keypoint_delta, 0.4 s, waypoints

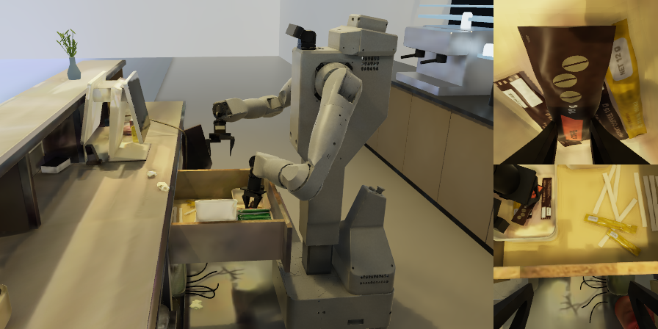R -123 665 1972, 4 82 -56, -100 0 -7, 89. L 16 856 1768, -15 96 -23, 94 7 -33, 29. Camera 689, 0 34 94, 100 0 0

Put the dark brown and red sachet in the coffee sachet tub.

R500500500460500497540500503 L499500500525501492476498509
